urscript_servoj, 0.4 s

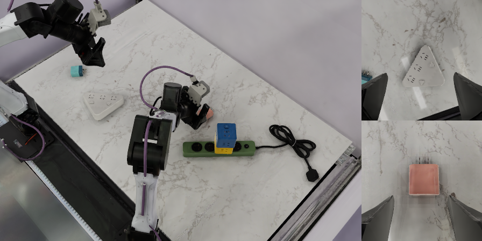R joints 34 117 68 12 34 22, 460 -81 46, 86 -7 -50, -8 -100 -1, 70. L joints -20 68 78 -56 -1 0, 279 205 270, 66 -24 -71, -34 -94 0, 85. Camera -149 -602 1175, 40 40 -83, 71 -70 0
servoj([0.5995, 2.0505, 1.1954, 0.2084, 0.6009, 0.3860]) # right
rq_move(48) # right
servoj([-0.3518, 1.1790, 1.3694, -0.9730, -0.0088, 0.0058]) # left
rq_move(2) # left

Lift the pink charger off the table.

servoj([0.5617, 2.1392, 1.2396, 0.2573, 0.5722, 0.3604]) # right
rq_move(50) # right
rq_move(0) # left
